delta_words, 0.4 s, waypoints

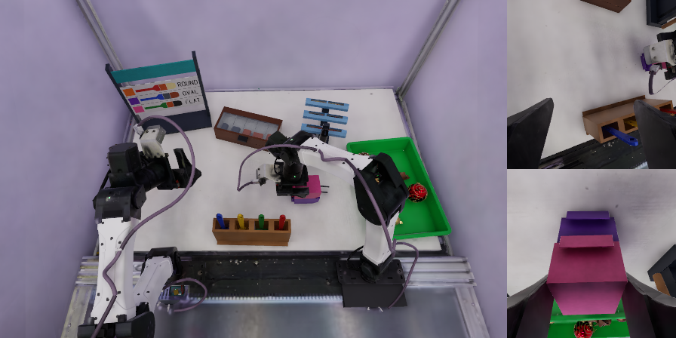R 133 894 425, 0 100 0, -2 0 100, 66. L -210 703 381, 40 56 72, 90 -39 -20, 87. Camera 973, -2 88 48, 100 3 0

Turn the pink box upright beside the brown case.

R left 3 up 47 near 1 tipnear 1 cw 2 tipleft 5 close 41 L right 52 up 33 near 24 tipaway 6 cw 8 tipright 15
